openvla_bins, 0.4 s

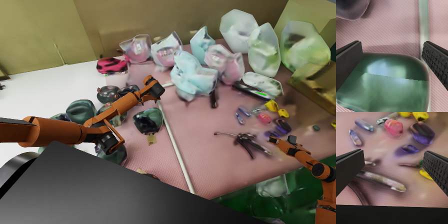R 578 138 835, 24 -17 96, 95 26 -19, 73. L -123 -58 1045, -10 27 96, 97 -20 16, 73. Base. Head 20 53. Camera 910, 0 -61 -80

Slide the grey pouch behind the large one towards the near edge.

128 128 128 128 128 128 255 119 144 179 148 124 131 255 128 128 128 128 128
